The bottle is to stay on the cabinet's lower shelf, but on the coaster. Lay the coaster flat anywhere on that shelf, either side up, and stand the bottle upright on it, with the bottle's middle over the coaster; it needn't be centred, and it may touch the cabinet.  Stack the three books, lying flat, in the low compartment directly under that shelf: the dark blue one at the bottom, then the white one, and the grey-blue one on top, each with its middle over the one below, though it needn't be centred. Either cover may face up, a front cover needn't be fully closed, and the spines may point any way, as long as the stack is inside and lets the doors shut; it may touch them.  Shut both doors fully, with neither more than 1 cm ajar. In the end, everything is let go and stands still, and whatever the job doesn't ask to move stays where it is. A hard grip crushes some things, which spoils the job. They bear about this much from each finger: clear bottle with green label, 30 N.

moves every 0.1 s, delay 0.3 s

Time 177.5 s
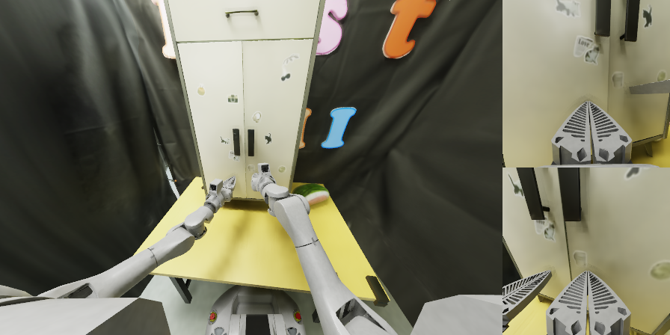C530 R507609414483533593598499519000e541602257 L477616418534502594594500466000e403584272 E500530

R501498502
R501498501
R501498501
R500498501
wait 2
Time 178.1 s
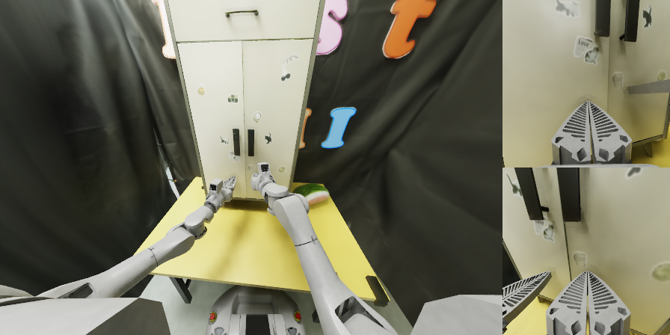C530 R507608415483533593598499519000e541602258 L477616418534502594594500466000e403584272 E500530

R503497495500501500514 L497500495501500500514
R505496490500501500506 L493500490501501500506
R507499486 L491501486
R507501485 L490500486
R507501484499501499505 L491501486
R506502486499501499505 L491500488
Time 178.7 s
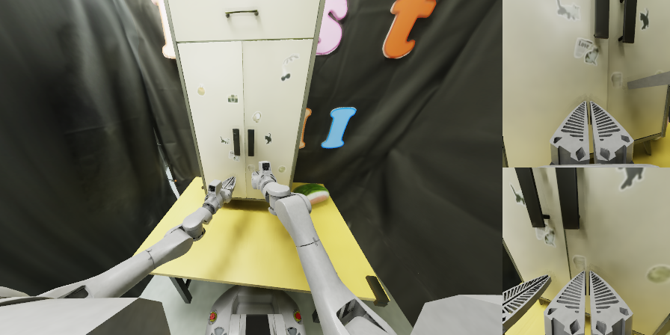C530 R508605413483531593598501518005e541602257 L476616416534501594594501466004e402584271 E500530

R506502486499501499521 L490501489500499500521
R506502485499500499521 L489500488500499500521
R506502484499500499511 L489500487500500499512
R506502484 L489500487
